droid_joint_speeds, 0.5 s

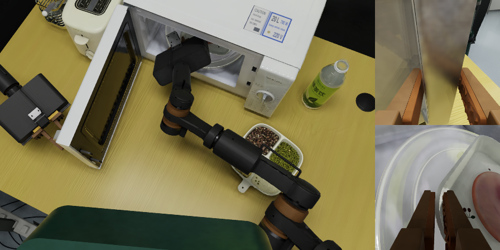R joints 157 -122 29 36 -24 -58 -135, 640 40 82, 84 9 -53, 34 -86 39, 5. L joints -132 -59 123 -90 -114 102 87, 315 281 140, -60 -75 -26, -78 62 1, 21. Camera 123 -21 886, 32 3 -95, 9 -100 0

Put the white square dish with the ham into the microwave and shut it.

[0.00, 0.00, -0.01, 0.00, -0.02, 0.00, 0.01, 0.79, 0.00, 0.00, 0.00, 0.00, 0.00, 0.00, 0.00, 0.76]
